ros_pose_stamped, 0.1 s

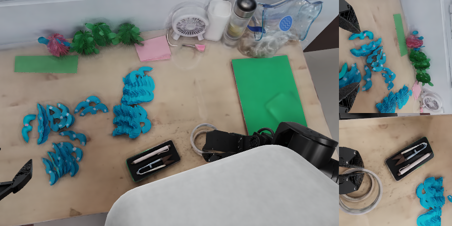R 244 -81 65, 9 47 -88, 99 -17 1, 7. L 268 448 139, 75 -31 -59, -39 -92 -1, 92. Camera 151 34 920, 25 -2 -97, -6 -100 0
right_pose: {position: {x: 0.2436, y: -0.0808, z: 0.0651}, orientation: {x: -0.740, y: -0.626, z: -0.192, w: 0.154}}
right_gripper: {position: 0.0067}
left_pose: {position: {x: 0.2677, y: 0.4476, z: 0.1394}, orientation: {x: 0.873, y: -0.176, z: 0.447, w: 0.087}}
left_gripper: {position: 0.0924}

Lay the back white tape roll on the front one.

right_pose: {position: {x: 0.2369, y: -0.0847, z: 0.0351}, orientation: {x: -0.742, y: -0.625, z: -0.187, w: 0.154}}
right_gripper: {position: 0.0000}
